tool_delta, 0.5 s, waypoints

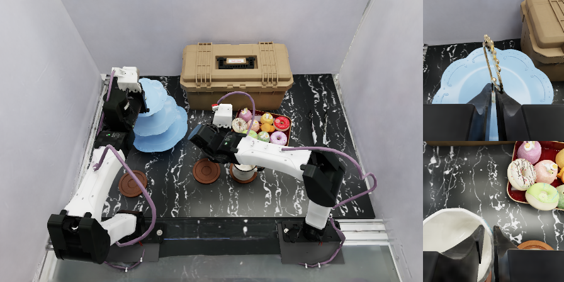R 16 790 494, 11 49 87, 99 -4 -10, 11. L -248 645 572, 6 15 99, 100 4 -7, 5. Camera 947, -2 86 51, 100 3 0

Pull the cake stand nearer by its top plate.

R461481457523497489489 L451504497502495500495
